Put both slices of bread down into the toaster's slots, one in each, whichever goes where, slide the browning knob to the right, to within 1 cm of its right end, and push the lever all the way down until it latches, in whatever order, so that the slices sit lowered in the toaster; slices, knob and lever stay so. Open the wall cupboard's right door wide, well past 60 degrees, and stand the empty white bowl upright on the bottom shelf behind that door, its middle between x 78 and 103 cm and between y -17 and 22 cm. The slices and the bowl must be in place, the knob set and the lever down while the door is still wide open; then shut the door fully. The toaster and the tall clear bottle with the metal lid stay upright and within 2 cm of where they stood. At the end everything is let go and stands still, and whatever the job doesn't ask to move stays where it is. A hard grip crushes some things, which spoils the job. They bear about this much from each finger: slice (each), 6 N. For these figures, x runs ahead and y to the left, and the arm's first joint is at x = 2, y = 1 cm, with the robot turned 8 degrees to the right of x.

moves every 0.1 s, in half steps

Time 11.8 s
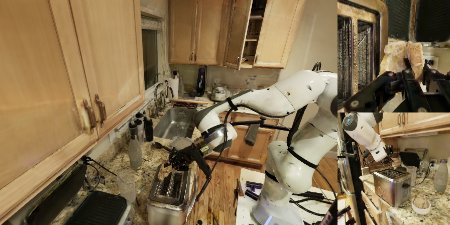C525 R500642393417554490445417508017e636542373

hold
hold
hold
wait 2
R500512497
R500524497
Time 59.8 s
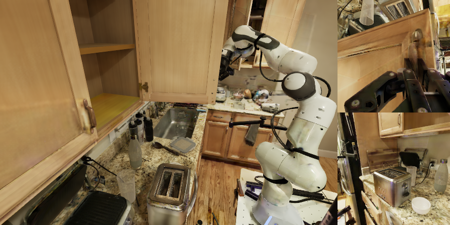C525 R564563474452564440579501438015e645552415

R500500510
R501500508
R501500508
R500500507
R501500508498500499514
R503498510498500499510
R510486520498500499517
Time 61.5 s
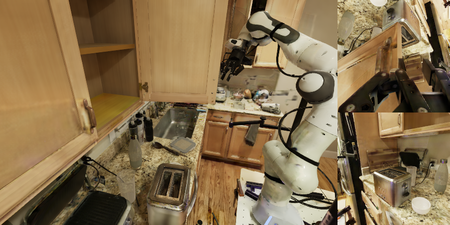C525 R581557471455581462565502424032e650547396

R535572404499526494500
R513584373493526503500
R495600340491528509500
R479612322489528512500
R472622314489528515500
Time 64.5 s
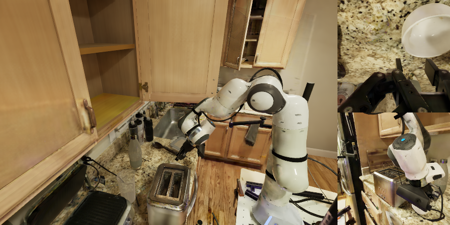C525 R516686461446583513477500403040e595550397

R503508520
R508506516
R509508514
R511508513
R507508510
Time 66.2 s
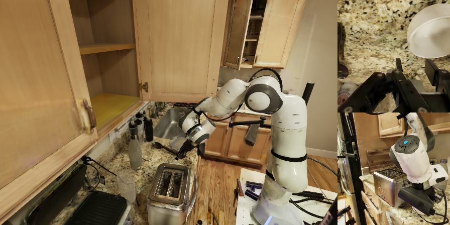C525 R516687464445582513477499403040e594551398

hold
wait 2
R500516500
R499534502
R496556502
R491574506
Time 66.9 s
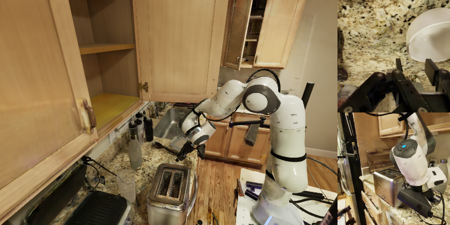C525 R517690463445582513476499403040e592552399

R489578509
R486576512
R489560515
R491546516
R494526515
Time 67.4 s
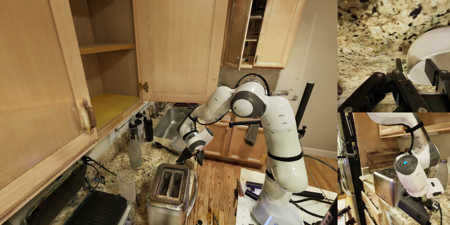C525 R515702462446583512476499403040e584558403

R494510515
R495502514503498502494
R496498512502498504494
R500498510
R500500510
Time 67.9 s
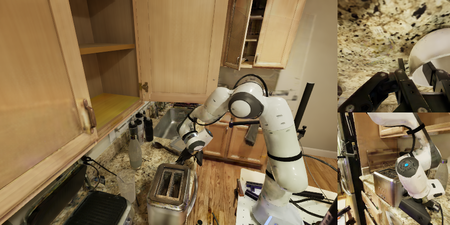C525 R515703463445583512477499403033e582559403

R501500508
R502500504
hold
hold
hold
hold
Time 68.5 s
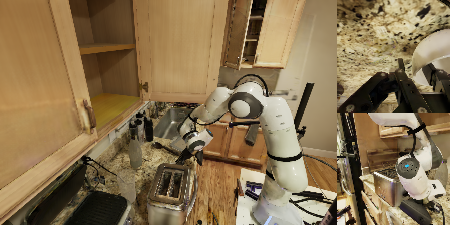C525 R515703464444582513477499403033e582559403

R498500499500502500466
R498500499500500500466
R498500499501500498470
R500500500501500498479
R500500500501500498489
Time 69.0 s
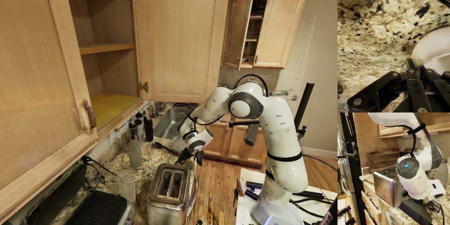C525 R514703464444582513477499403008e582559403

R502502501501500498491
R502502501501500498491
R502502501501500498491
hold
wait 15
R503472500500504500491
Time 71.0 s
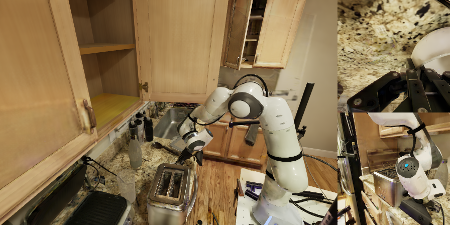C525 R514703464444582513477500403008e583558403

R503444500500508500491
R501398498500514500491
R495356489498518503491
R486316478497522508491
R487292463496522509491
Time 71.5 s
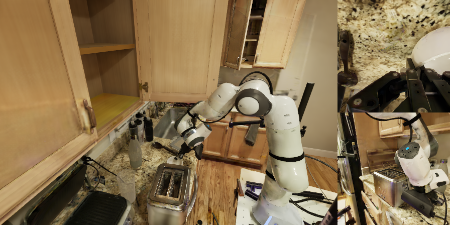C525 R514690468450584520468504405008e589554399

R492298453495520511491
R502332447495516511491
R507356446493514510491
R513378445494512508491
R508384444493512507491
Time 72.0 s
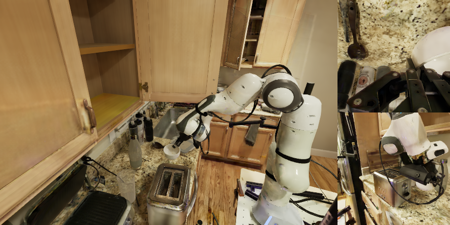C525 R511664465450583525460504408008e606545391

R510392443493512507491
R505374439494516505491
R513396448495514504491
R498382434494506501491
R485372425496498499491
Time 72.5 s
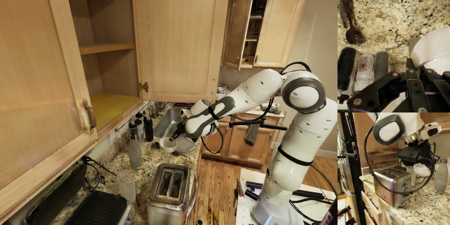C525 R506648460448581527455501411008e617542384

R461362410497494498491
R442358403497490498491
R432356406498490496491
R432360413498488496491
R438354428499490494491
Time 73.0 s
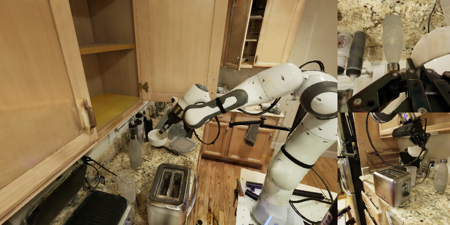C525 R490622442444580521464499407008e624542375

R445348440500492493491
R455338453500494493491
R461330462500496493492
R470326473501498491491
R472324480501500491491
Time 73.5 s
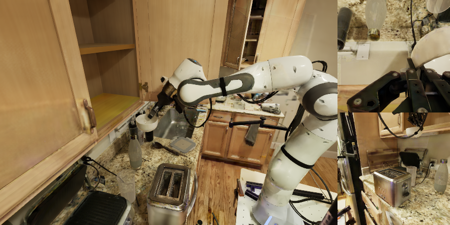C525 R478592433442580516471499404008e622542375

R451340492501500491491
R426356503499500492491
R396404521499502492492
R371442535499504492492
R357478547499506492492
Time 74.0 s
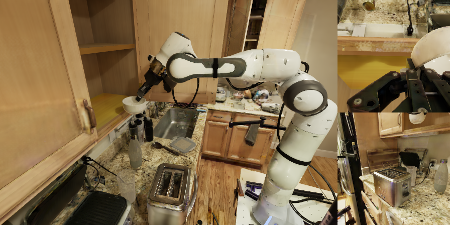C525 R465571433442580516474500403008e613543381

R349496551497506493492
R349500551496506495492
R349498548496506495492
R380498536498506496492
R408494527498508499491
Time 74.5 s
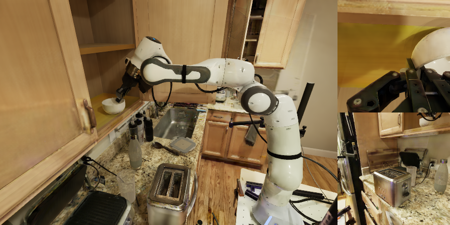C525 R436576442443581514475500403008e585556400

R449498520500508497491
R482502511499508494491
R502506504500508493491
R513508499501508491491
R518508499503508490491
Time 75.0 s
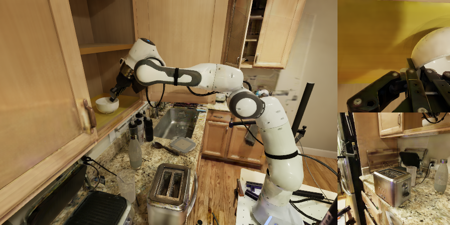C525 R429577444441580514475498403008e577562403

R518508499503508490491
R518508499503508490491
R518508499503508490491
R518508499503508490491
R518508499503508490491
R518508499503506490491
R518508499503506490491
R518508499503506490514
R518506499503506490500
R520504497503506490521
R517488497502506494512
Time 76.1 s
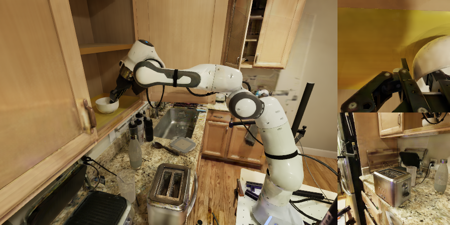C525 R430580444444582514474499403027e577562403

R530456492501506498505
R544430490
R592432478501500498500
R594444477
R640460463500494493500
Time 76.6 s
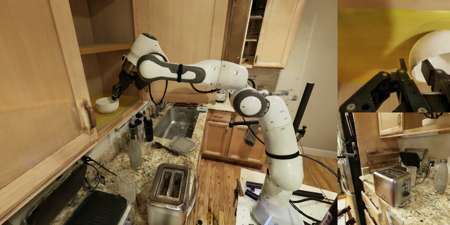C525 R434573443444581515473499404030e580560402

R679478454501488491500
R710490445501484491500
R734498443503484492500
R746506441506484492500
R749514443507486493500
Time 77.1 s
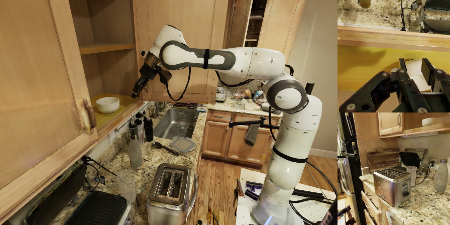C525 R464568434446584506485497401030e607545387

R750520444506486492500
R751522447505486494500
R748520451503486492500
R744516457504478495500
R738514458501472498500
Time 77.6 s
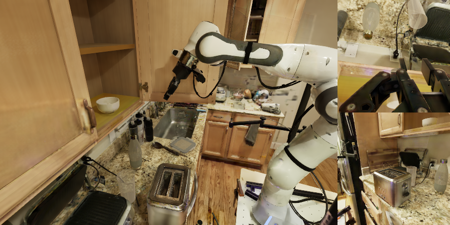C525 R499568429450587503494500400030e632542368

R731512465500464500500
R724510470499462502500
R719508474499458502500
R712506476499458502500
R707504484499456502500
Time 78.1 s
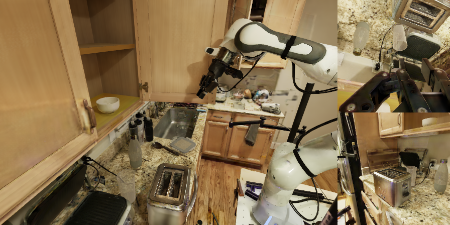C525 R539566428452588492516499401030e654549358

R704504495502456501500
R690500524499452504500e580536519
R675496548498450506500e562520547
R645486583493450513500
R618478610490450517500
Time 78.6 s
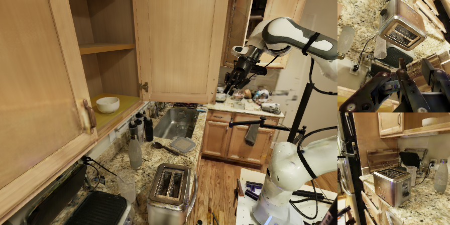C525 R577564438453585476545499410030e666554365

R585472635487450518500
R563470655487452518500
R535468659487454515500
R511468617490464510500
R500470599493470510500
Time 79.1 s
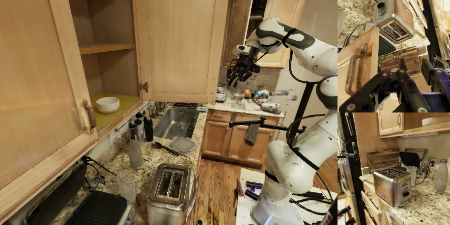C525 R587562464451575456566498425030e658549391

R496464576497474508500
R481466568496478509500e410500607
R478470551497484508500e443510589
R458472544493484513500
R468480531491488513500
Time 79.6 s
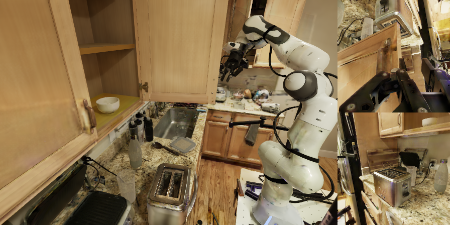C525 R580558476455574450574499433030e643548408

R449486530484488515500
R433490528477488518500
R436506513477490518500
R447524498479494515500
R467538488482498511500
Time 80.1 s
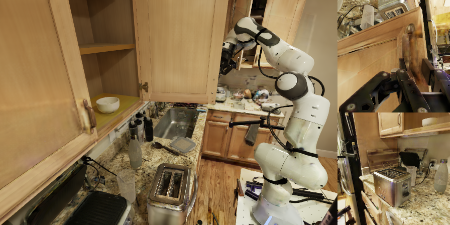C525 R567557477455569443579500438030e640552418

R476544478486502509500e525490469
R483544475490502507500
R489544477491504506500
R495538486491504506500
R498532496493504507500
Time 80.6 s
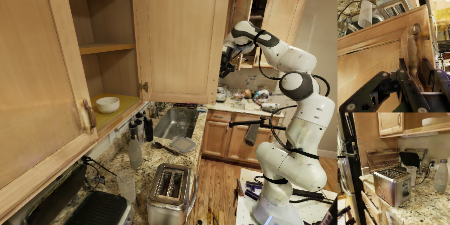C525 R564560473455567441579499438030e642550414

R500526500494502505500
R502522504494502508500
R503518502494502508500
R505518504494502508500
R505516504495502506500
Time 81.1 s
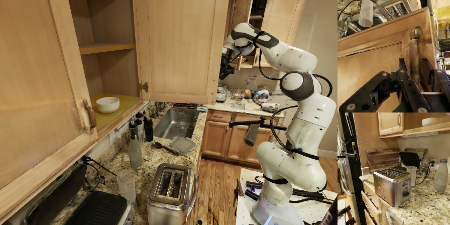C525 R564562473453566441578499438030e642550413

R503512502
R500506500
hold
R497498498
R498496499501500498470
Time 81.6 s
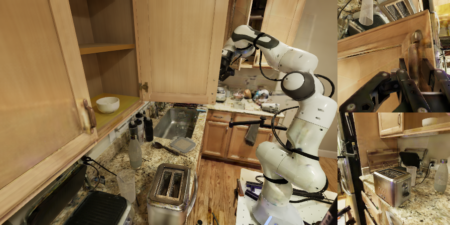C525 R564564473452564440578500437028e643550412

R500498500501500498470
R502498501501500498474
R502498501500500500483
R500498503500500500485
R500498503500500500485
R500498503500500500485
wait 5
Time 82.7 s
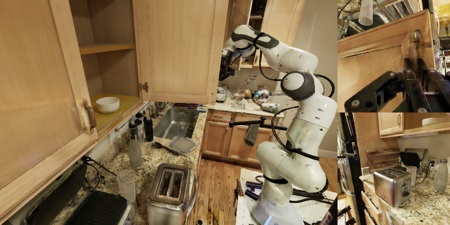C525 R564564473452564440578500438015e643550412

hold
hold
hold
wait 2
R500498490
R500498483500502500490
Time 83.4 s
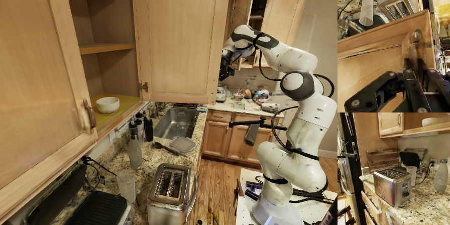C525 R564564473452564440578500437015e643549411

R497498463500506500490
R495498442501510498490
R492498420500512500490
R488498405498514499490
R482498393496514502490
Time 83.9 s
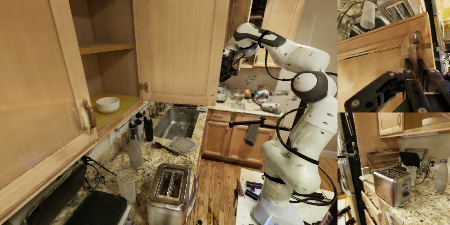C525 R563564464451568445574500433015e647547400

R477498382495516504490
R468498368494516505490
R460498355495516506490
R446498342496516505490
R438498337499518504490
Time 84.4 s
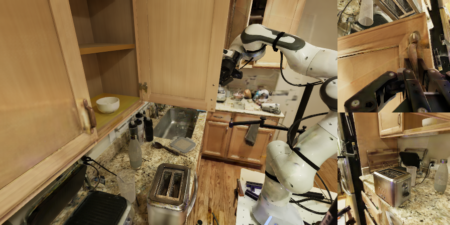C525 R559564445447568449568498426015e659549386

R425498334499522504490
R415498335499524504490
R404498339501526506490
R397498346499528504490
R389500357499530504490
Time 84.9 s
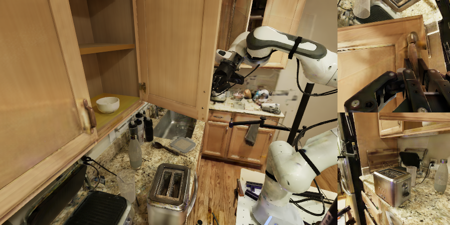C525 R544563418442569457559499419015e669554374

R385500369499530504490
R381500381499530504490
R377500391500532503490
R371500402500532503490
R367500408500534500490
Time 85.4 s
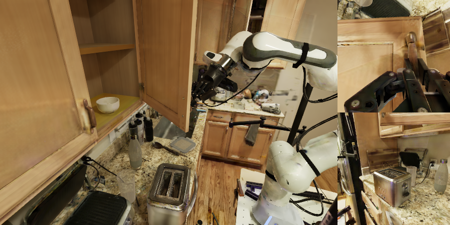C525 R522563396435569468545500410015e667553367

R361502416498534499490
R353502423498534499490
R347502431500536497490
R343502438498536496490
R340502448499536494490
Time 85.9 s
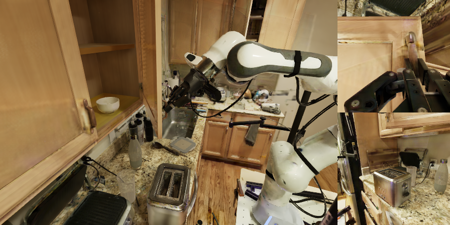C525 R497563384429569483524501403015e654548363

R340502458499538494490
R343502468499538494490
R346502474499538494490
R351502484498536496490
R355502491498536496490
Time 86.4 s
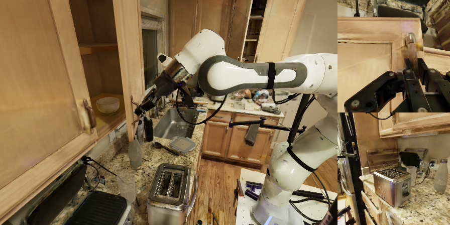C525 R475563379429570499502501400015e636544362

R364502497498534496490
R368502501497534498490
R376502504496528499490
R386502507494524501490
R406502506493518500490
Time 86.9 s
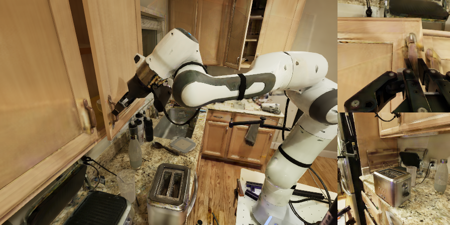C525 R454563379431571516480502402015e616543369

R424504506494516498490
R445504504495512496490
R460504503496510495490
R474504501496506495490
R483504500497504493490
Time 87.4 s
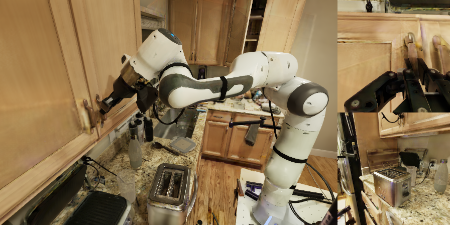C525 R444563380431570518474500403015e605544379

R488504499499504494490
R491504499499504494490
R488504499
R484504501
R484504501
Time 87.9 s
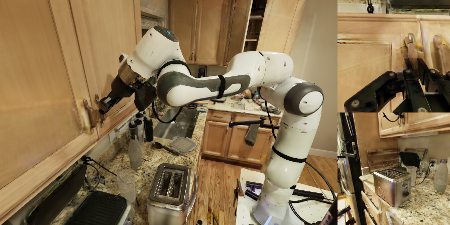C525 R444563380433572519473500404015e603545381

R486504499
R484504498
R484504498
R484504498
R484504498
